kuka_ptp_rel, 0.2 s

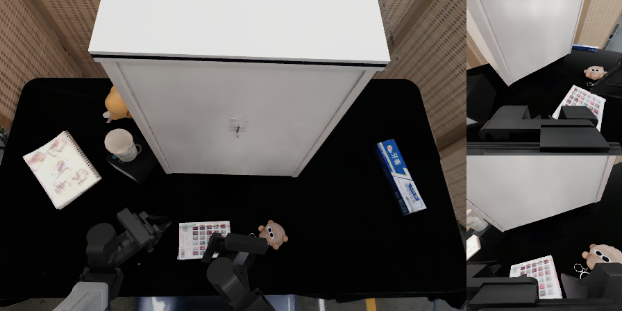R joints 47 94 45 10 27 41, 317 12 65, 81 20 -56, 3 -95 -30, 74. L joints 5 92 25 40 42 19, 354 180 49, 72 -60 -34, -64 -77 0, 16. Camera 239 -1 906, 36 2 -93, 13 -99 3

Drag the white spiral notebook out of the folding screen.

R: PTP_REL {A1 -0.72, A2 1.36, A3 3.74, A4 -3.32, A5 -1.35, A6 -0.81}
R: GRIP(73.9)
L: PTP_REL {A1 6.33, A2 1.32, A3 3.16, A4 -5.24, A5 5.53, A6 4.97}
L: GRIP(11.9)
